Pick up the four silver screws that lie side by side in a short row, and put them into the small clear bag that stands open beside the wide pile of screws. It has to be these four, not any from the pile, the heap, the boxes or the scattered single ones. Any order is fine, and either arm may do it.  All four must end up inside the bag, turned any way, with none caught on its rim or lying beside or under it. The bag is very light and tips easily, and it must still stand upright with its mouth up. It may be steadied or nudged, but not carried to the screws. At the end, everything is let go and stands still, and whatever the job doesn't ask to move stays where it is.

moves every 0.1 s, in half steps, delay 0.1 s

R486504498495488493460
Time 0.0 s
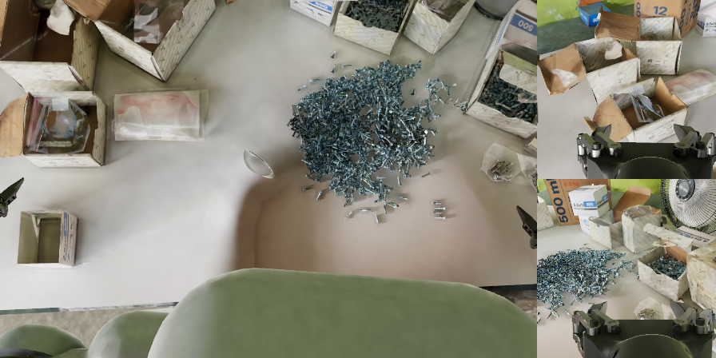C577 R615719297472557577595502532090e576701174 L390721310532562572590503457090e411697185

R473508495490474485460
R467510494486468482460e581438466
R469514494486468482460e588424463
R466522488483466480460
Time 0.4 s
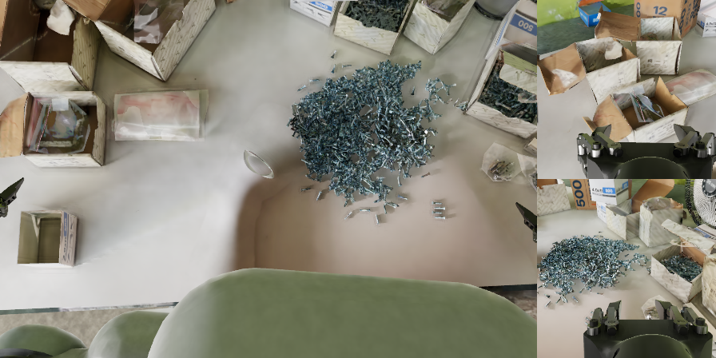C577 R609721296466566567587496549039e586693170 L390721310532562572590503457090e411697185

R469522490483466480472
R469522492485466480487e582428496
R469522494486466482500e586416498
R470528487484466482500
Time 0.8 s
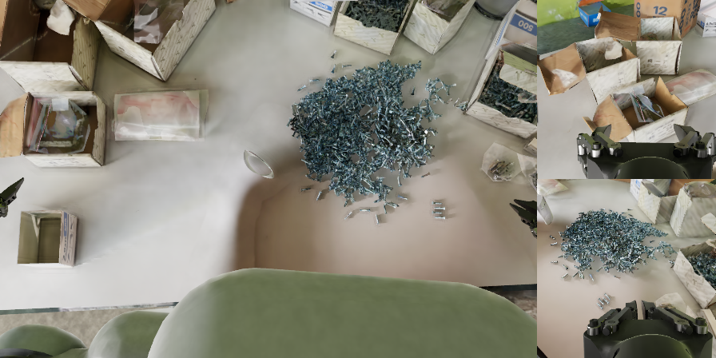C577 R604725294462575554575491566010e599682169 L390721310532562572590503457090e411697185

R473528491486466482500
R473528493486466482500e580422529
R471528495486466482500e585412536
R473532489483466480500
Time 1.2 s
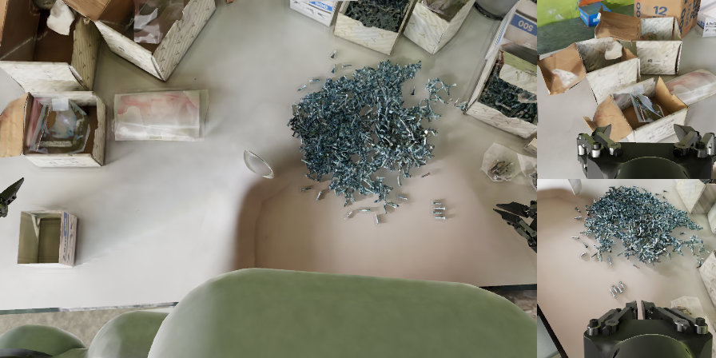C577 R599731293462584538557490581010e614669173 L390721310532562572590503457090e411697185

R474532489483466480500
R475530493486466482500e564434565
R477532495486466482500e563430573
R481532492486468482500
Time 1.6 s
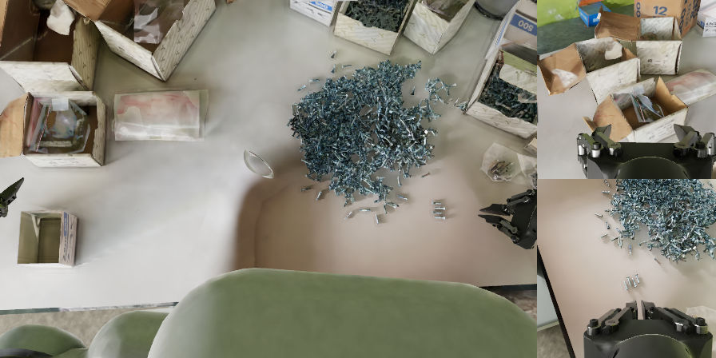C577 R595737291467592521537492593010e627657183 L390721310532562572590503457090e411697185

R485528496488472485500
R488522497491478489500
R494512499495488493500
R496510500497490494500
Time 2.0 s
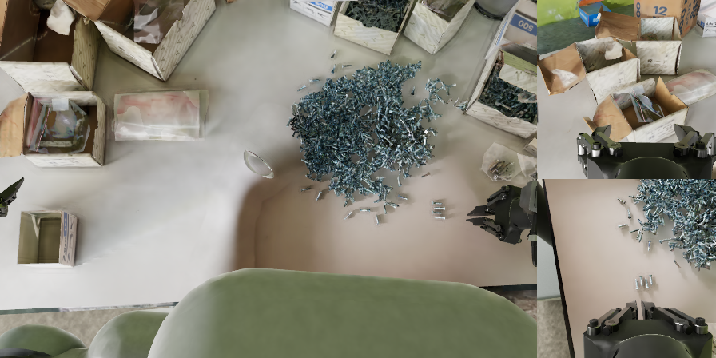C577 R592742290473596509520497598010e634648196 L390721310532562572590503457090e411697185

R496512500495490495500e516470536
R496512498495488495500e517468540
R498512498495490493500
R498512498495490495500
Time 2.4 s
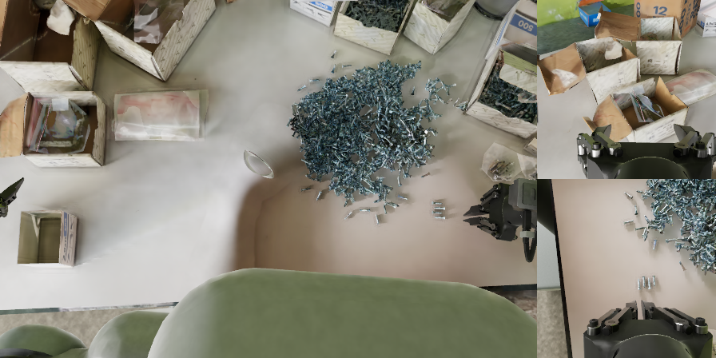C577 R591745290477597504513499599010e637643203 L390721310532562572590503457090e411697185

R498512498495490495500
R498510500497492494500
R498506500
hold
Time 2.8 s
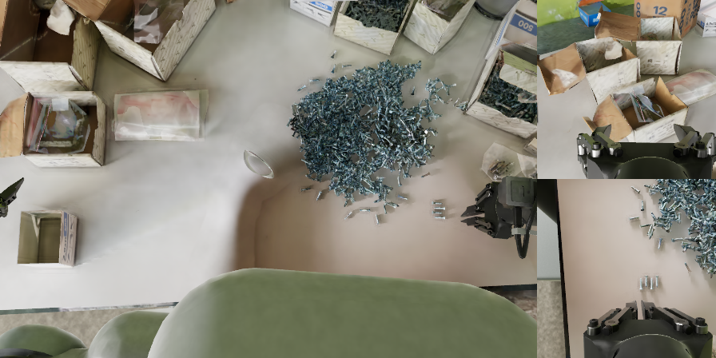C577 R591746290480598501508500600010e639641207 L390721310532562572590503457090e411697185

hold
hold
R496502500
R494506501
R492508501
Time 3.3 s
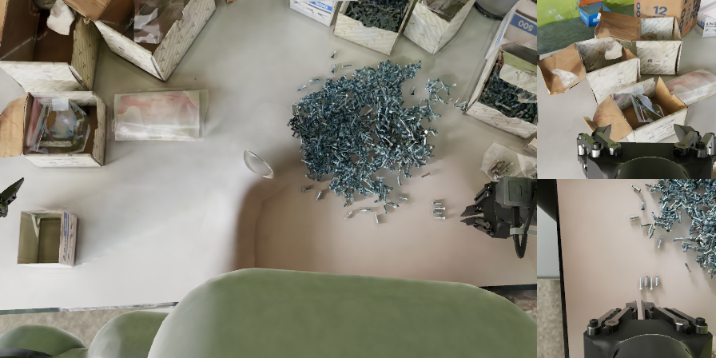C577 R591747290480598501508500600010e639640208 L390721310532562572590503457090e411697185

R492508499
R492508501
R492508501
R494506501
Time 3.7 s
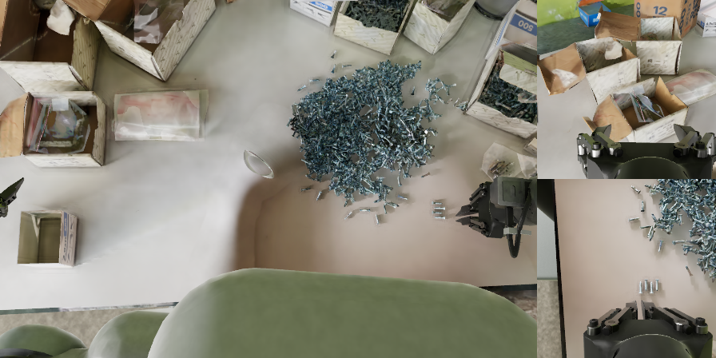C577 R589748290480598501508500600010e639639210 L390721310532562572590503457090e411697185

R494506501498502500500
R494508501
R494508501
R494508501
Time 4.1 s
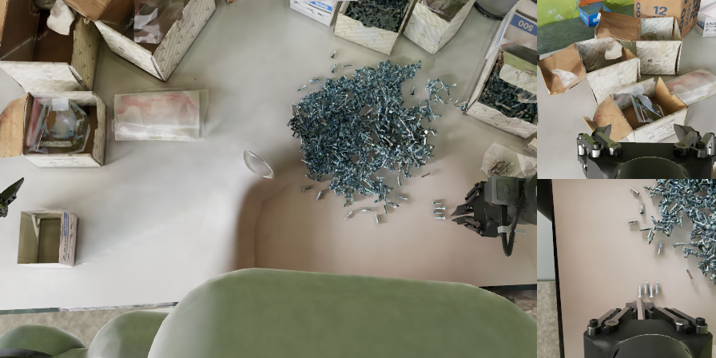C577 R588750291480598501508501600010e640638213 L390721310532562572590503457090e411697185

R494508501
R494510501
R494508501
R496508500
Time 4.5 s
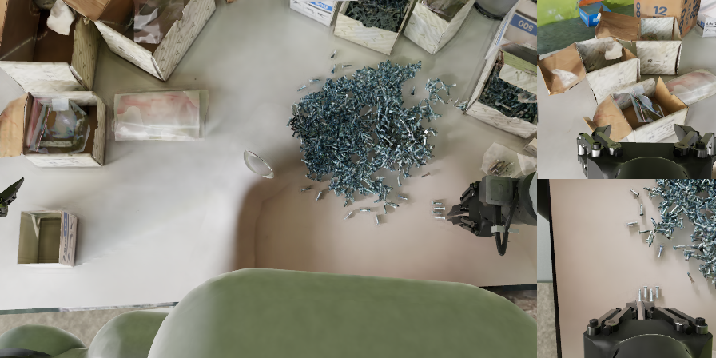C577 R586751291480598501508501600010e640636216 L390721310532562572590503457090e411697185

R494508503
R494508501
R494508501
R494510501500502500500
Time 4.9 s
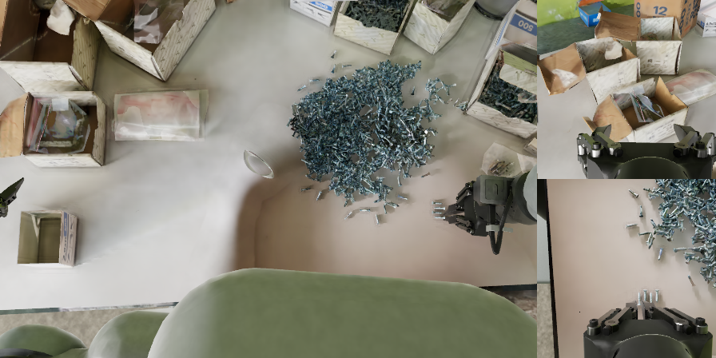C577 R585753291480598501508501600010e640635218 L390721310532562572590503457090e411697185

R494510501
R496508500
R498508500
R502510500
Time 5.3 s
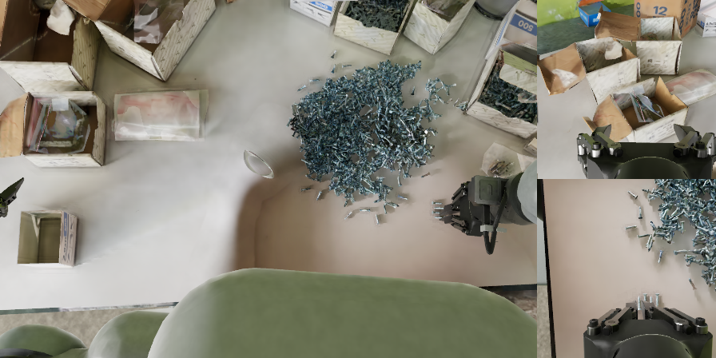C577 R584754292480598501509500600010e640634221 L390721310532562572590503457090e411697185

R502510498
R500508498
R500506500
R500506500
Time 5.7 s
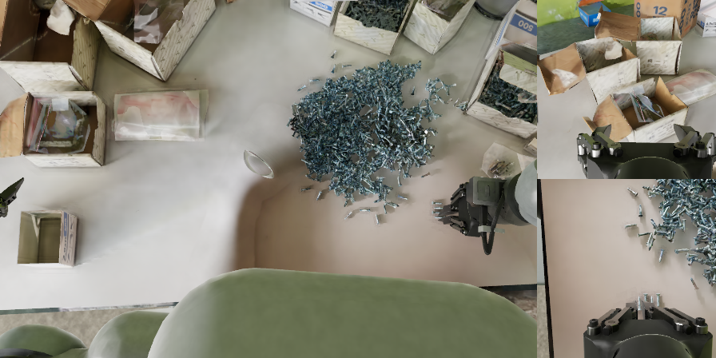C577 R584756292480598501509500600010e640633222 L390721310532562572590503457090e411697185

R502506500
R500506500
R500506500
R502506500
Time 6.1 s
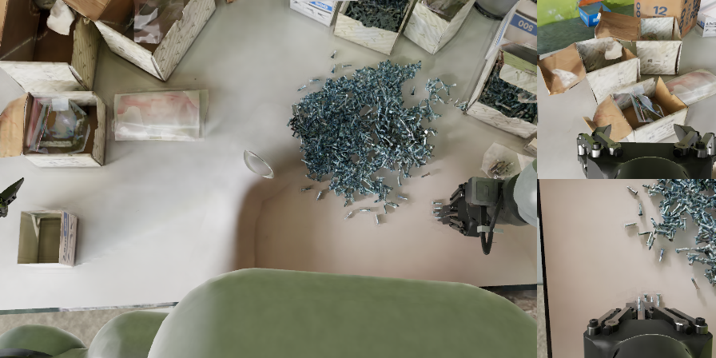C577 R584757292480598501509500600010e640633223 L390721310532562572590503457090e411697185

R502506500
R500504500
R500500500
R500500500
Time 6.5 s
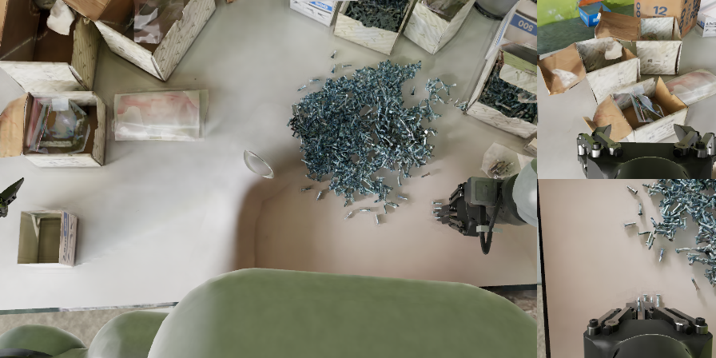C577 R584757292480598501509500600010e640633224 L390721310532562572590503457090e411697185

hold
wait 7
R500502500500500500491
R500502500500500500491
hold
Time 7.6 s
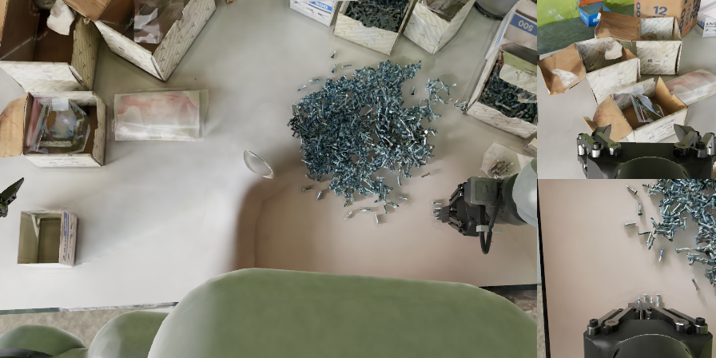C577 R584758292480598501509501600004e640633224 L390721310532562572590503457090e411697185

hold
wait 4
R500488500
R500476500
R492462503504484498500
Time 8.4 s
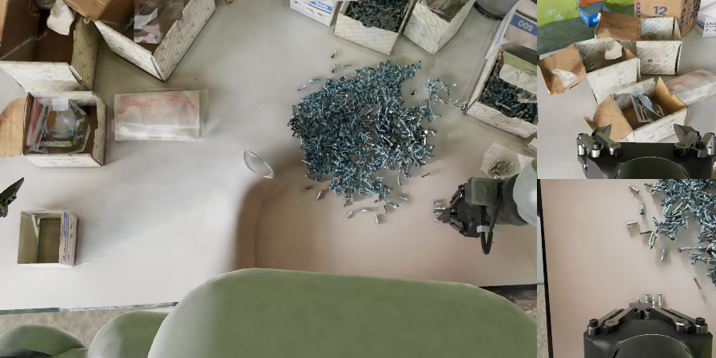C577 R584757291480598500509502600002e640633223 L390721310532562572590503457090e411697185

R486454502507468495500
R472456499509460495500
R466460498507460495499
R459464495507460495499
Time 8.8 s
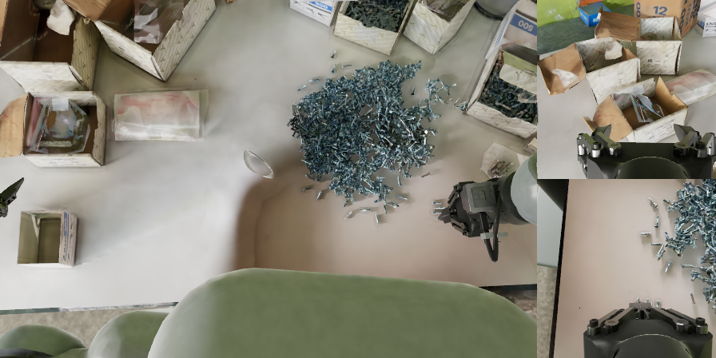C577 R581749290484599500487498599002e640634221 L390721310532562572590503457090e411697185

R457468497507460493499
R453472496507460493500
R453472498507458493500
R451474496505458493500
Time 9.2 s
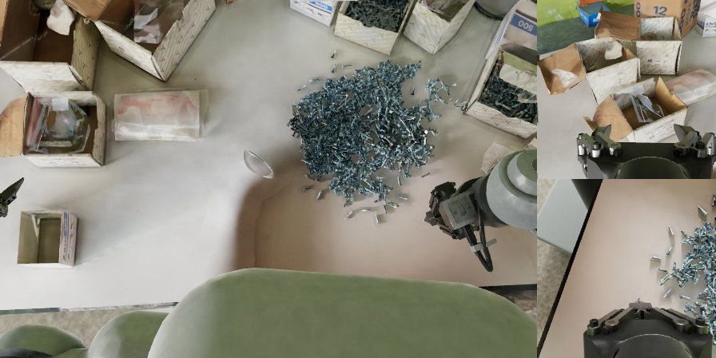C577 R573744289488599500460495592002e640631227 L390721310532562572590503457090e411697185

R449476498505458493500
R450478500507458493499
R448480500507458493500
R445482499505458493499
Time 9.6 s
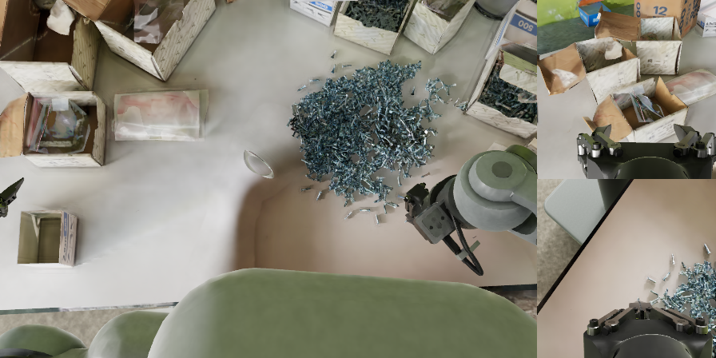C577 R563740288493600502436494577002e639625239 L390721310532562572590503457090e411697185

R446482500505456493500
R446484504507456493500
R446486504507458493499
R444486505507458493500
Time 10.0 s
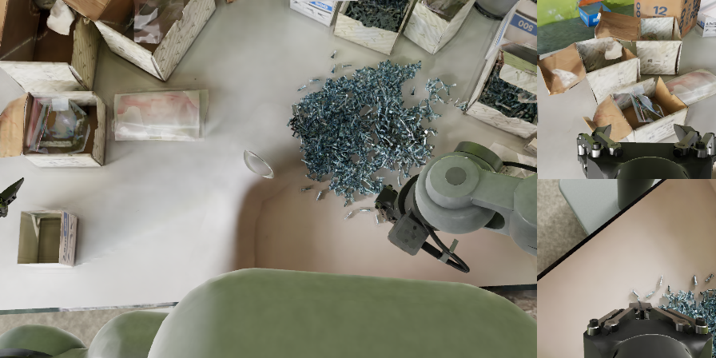C577 R552736289497600505415495552002e632618257 L390721310532562572590503457090e411697185

R442486507507456493499
R441488509505456493500
R441488509505456493499
R443490513507458493499
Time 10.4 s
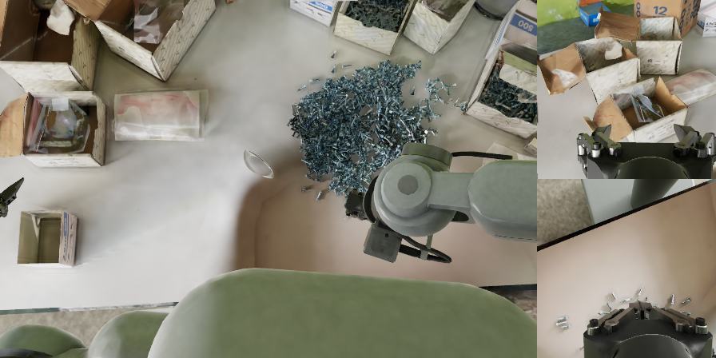C577 R541734290499600508403497525002e622612273 L390721310532562572590503457090e411697185

R443490515507458493499
R442492517507458493499
R442492521507458493499
R442492521507458491499
